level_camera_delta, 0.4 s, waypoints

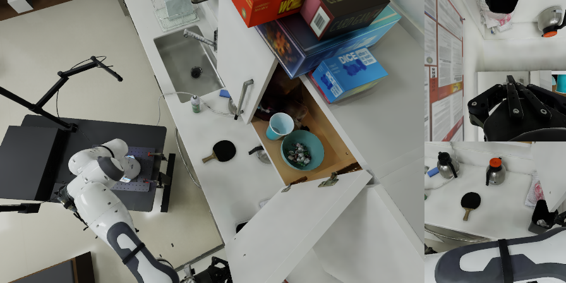R 92 803 -222, 88 35 31, -33 -1 94, 0. Camera 1296, 0 95 31, 100 0 0

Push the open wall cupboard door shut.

R521495513499498498501
